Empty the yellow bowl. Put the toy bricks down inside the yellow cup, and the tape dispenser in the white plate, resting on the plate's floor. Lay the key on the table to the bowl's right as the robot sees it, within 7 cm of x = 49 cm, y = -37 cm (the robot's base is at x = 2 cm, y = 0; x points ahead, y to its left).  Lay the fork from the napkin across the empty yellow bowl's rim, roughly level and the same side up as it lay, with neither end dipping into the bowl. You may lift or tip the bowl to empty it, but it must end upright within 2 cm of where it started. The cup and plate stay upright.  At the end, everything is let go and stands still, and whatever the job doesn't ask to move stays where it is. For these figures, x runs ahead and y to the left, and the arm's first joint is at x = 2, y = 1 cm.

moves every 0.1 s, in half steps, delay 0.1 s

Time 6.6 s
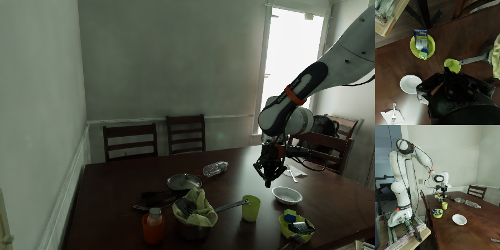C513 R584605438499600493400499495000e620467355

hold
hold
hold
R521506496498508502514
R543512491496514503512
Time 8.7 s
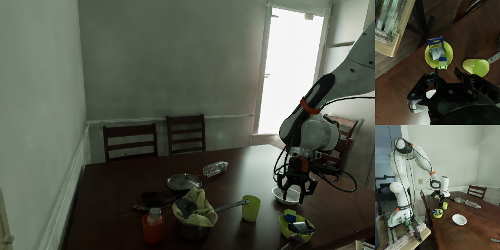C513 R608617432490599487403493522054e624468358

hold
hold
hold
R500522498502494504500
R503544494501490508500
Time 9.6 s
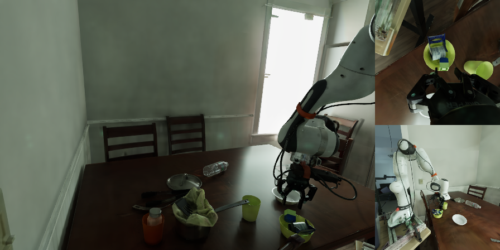C513 R608625432486598488402489519054e621470365

R497530494
R498516498
R500504500
hold
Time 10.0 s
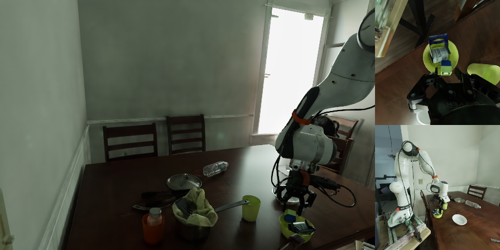C513 R607629431487598487402489518054e620472369

hold
hold
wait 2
R500498500502500500460
R500498500502500500460
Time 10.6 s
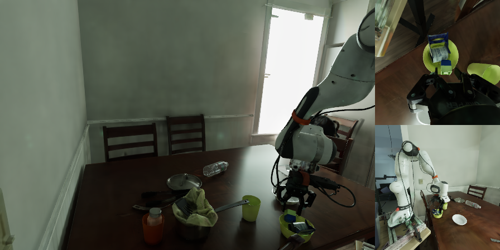C513 R607629431487598487402489518053e619472369

R500498498500500500460
R500498496500500500460
R500498496500500500467
R500498496500500500467
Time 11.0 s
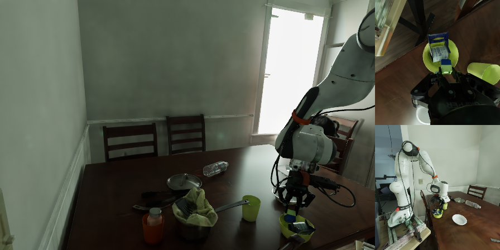C513 R607629431487598488402489518032e619472369

R500498496500500500468
R500498496
R501490488
R502480482
R502460482
R502440484
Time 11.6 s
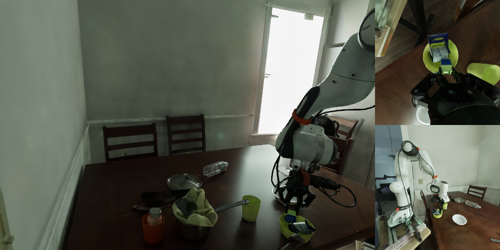C513 R607628431486598488402489518032e620471366

R491416489
R479398491
R443396505500498496490
R411404520503494492490
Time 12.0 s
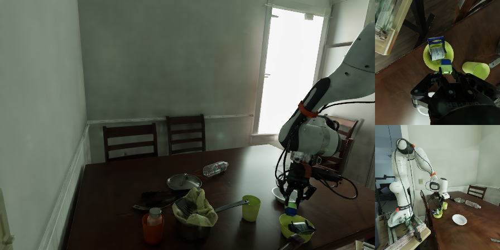C513 R606619431487599490402488516032e623468360

R379428532508488487490
R362450544510482481490
R364478546511480479490
R373496549511482479490
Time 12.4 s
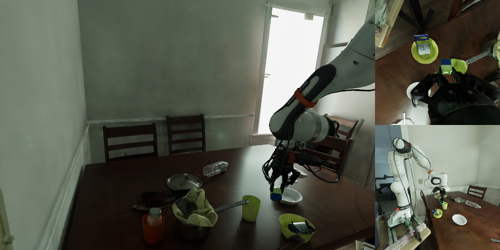C513 R589607436492600496401492508032e622467353

R404518545506488485490
R428532544501494488490
R460532535499498492490
R480526530499502492490
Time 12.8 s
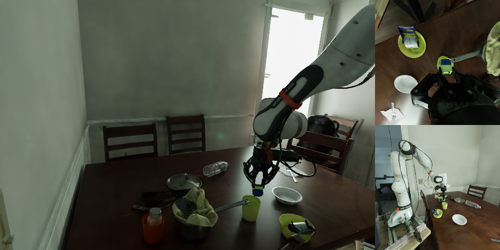C513 R573607440498600500400498500032e617468357

R491518523501502494490
R494512517
R496508516
R496508514
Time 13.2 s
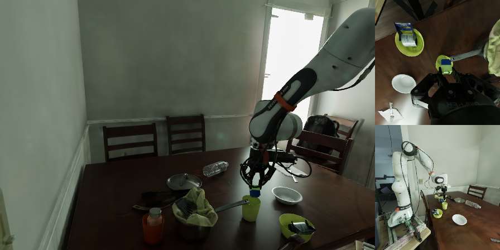C513 R573608441498600500400498500032e616469359

R495508511
R495508507
R498506504
hold
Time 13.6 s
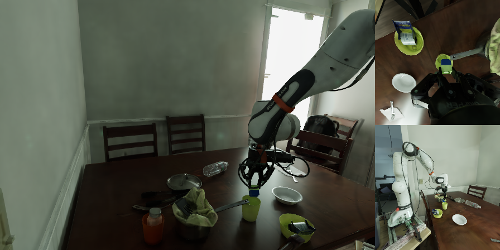C513 R572609443500600500400500501032e615470361

hold
hold
R502496500
R502498500
R502498498
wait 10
R500500502500488500490
R495502505500476500490
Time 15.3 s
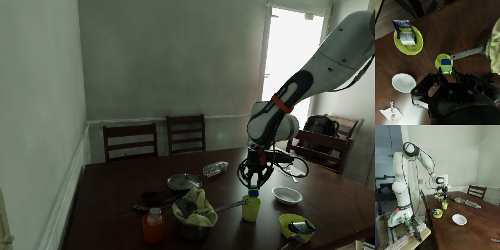C513 R572610443500600500400500500032e614470362

R493502509500470500490
R491504511500468500490
R493520511500476500490
R493536511500486500490
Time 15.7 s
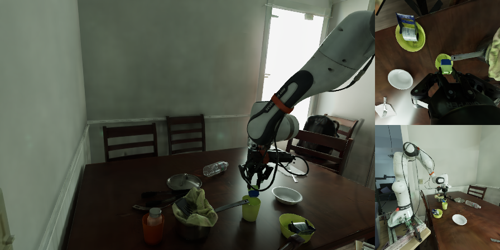C513 R572610443500600500401500488032e614470362

R493552511498492500490
R493566509
R493572509
R493572509
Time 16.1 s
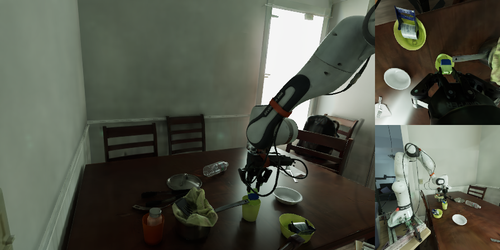C513 R572614443501600500401501485032e613472365

R491570509
R491568511
R491562511
R491556511
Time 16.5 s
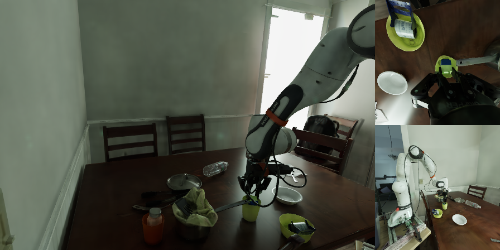C513 R572624443501600500401501484032e609475370

R489540511
R489528511
R488518513500498502514
R489514511500498504505
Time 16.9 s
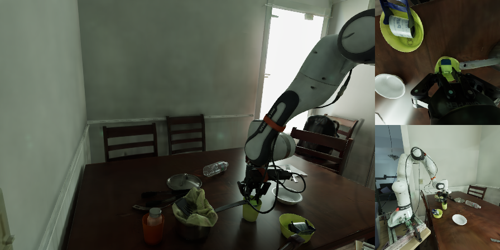C513 R572627443501600500401501484032e608477373

R489512511500498502505
R491512509
R491490505
R494468499
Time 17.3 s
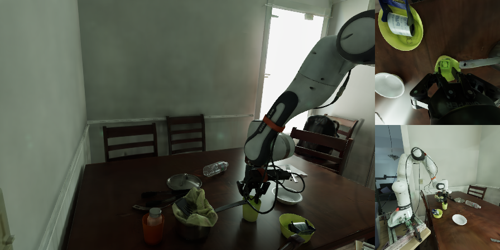C513 R572628444501600501401501483037e608477373

R499432494
R504402486
R539396456496504502510
R575402430494508499510
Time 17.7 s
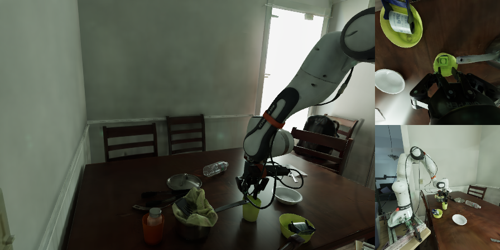C513 R571622446500600502401500483038e609475370

R615430401494512499519
R641456380492514499511
R651474369492514499521
R651482367494514499512
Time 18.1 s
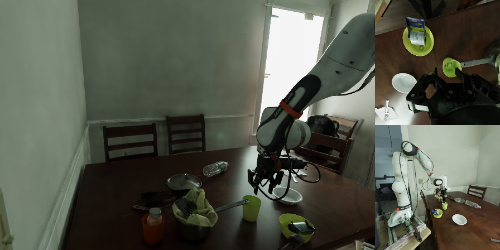C513 R586614435501600499401501490058e619468357

R638500377496512502517
R624514390500510502510
R595528415502506500507
R570536434
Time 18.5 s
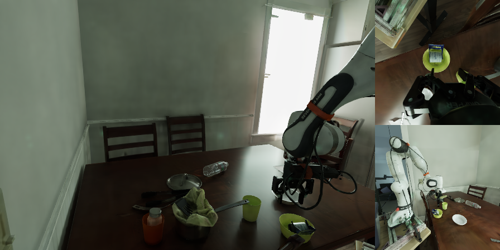C513 R603616422500600496400500496075e626466348

R541524457
R523510475
R514502488
R511498493
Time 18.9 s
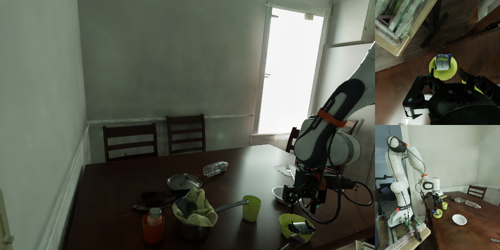C513 R608620416500600496400500497075e627465347

R511496493
R511496493
R511496493
R507496493
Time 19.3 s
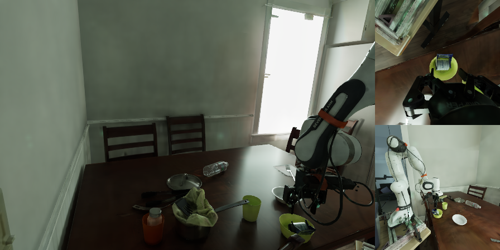C513 R609620416501600497400500496075e627465347

R503494494
R500494496
R498496500
hold
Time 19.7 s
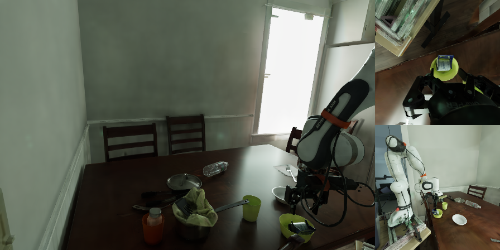C513 R610619415500600498400500496075e628465345

hold
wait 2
R498522498496500500500
R497542496494498499500
R495560495494498499500
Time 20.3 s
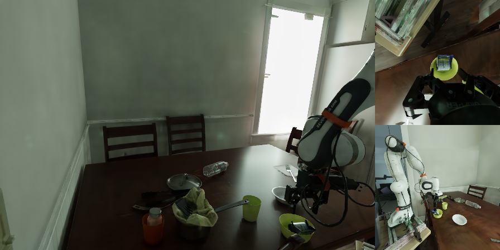C513 R610619415500600498400500496075e628465346

R494574497
R494574499
R496570502
R497550506496498500460
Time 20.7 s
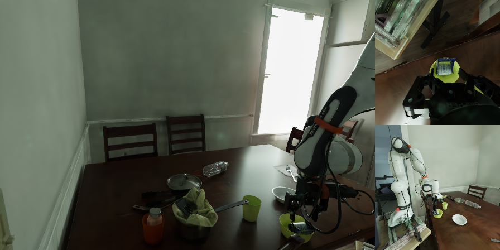C513 R610626414500600496400500496075e624467353

R495534509498498500460
R491522511498498500460
R489514511500498500460
R489512509500498500460
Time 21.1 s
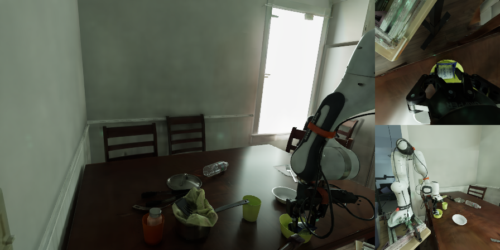C513 R611630414500600496400500496057e621468359

R489512509498498500460
R489512507498498500460
R493512505
R496490500
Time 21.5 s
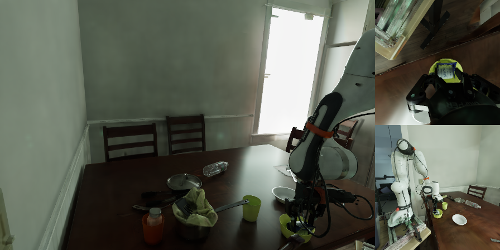C513 R610630415500600496400500496057e621468359

R498466496
R502436502
R505404509
R518398551
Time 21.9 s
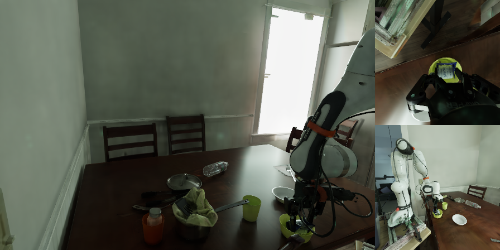C513 R609627416501600495400501494057e623467356

R531402590
R546428624
R553458643
R558484652494500497490
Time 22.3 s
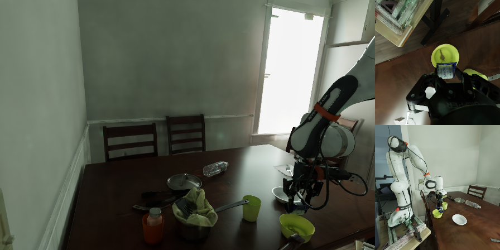C513 R612615429499600498400499496057e627466351

R556504658492498497490
R553516661490498497490
R553520663490498497490
R550530657490498497490
